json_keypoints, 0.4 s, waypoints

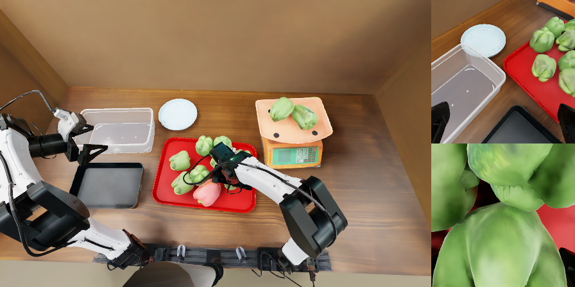R 268 -67 50, 18 -3 -98, -19 -98 0, 93. L 318 375 272, 54 -60 -59, -73 -69 3, 96. Camera -4 -12 845, 48 2 -88, 3 -100 0
{"right": {"points": [246.6, -63.3, 168.5, 278.5, -11.3, 50.6, 256.9, -122.7, 50.3]}, "left": {"points": [252.7, 446.5, 342.6, 275.9, 335.0, 273.4, 360.1, 414.6, 270.4]}}

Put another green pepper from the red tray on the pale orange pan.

{"right": {"points": [251.6, -65.1, 160.4, 281.4, -21.5, 41.8, 261.5, -118.4, 42.5]}, "left": {"points": [253.0, 445.5, 343.1, 275.8, 334.3, 273.4, 360.6, 413.4, 271.4]}}
